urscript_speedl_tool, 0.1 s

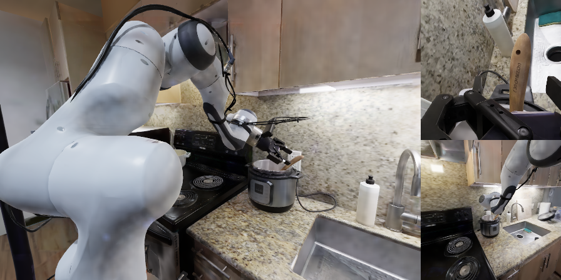R 361 222 753, 84 52 -18, -43 42 -80, 73. Camera 496, 0 17 99, 100 3 0

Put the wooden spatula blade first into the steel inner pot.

speedl(in_tool([0.012, 0.056, -0.087, 0.00, 0.00, 0.00]), a=5)
rq_move(1)
